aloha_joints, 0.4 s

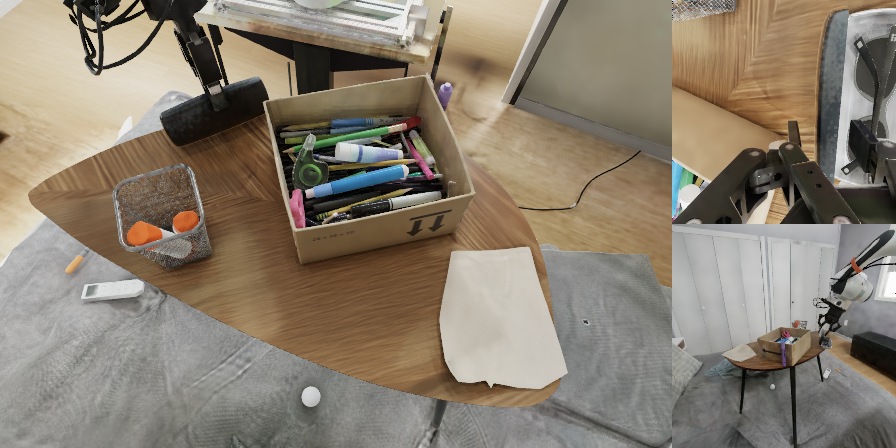R joints 12 0 -13 -135 37 148 -164, 571 30 77, 33 33 -88, -63 -62 -47, 42. Camera 941 319 552, -42 -12 -90, -28 96 0
[0.203, -0.002, -0.225, -2.359, 0.652, 2.578, -2.869, 0.47]

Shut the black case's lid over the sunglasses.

[0.205, 0.043, -0.215, -2.337, 0.588, 2.576, -2.823, 0.48]
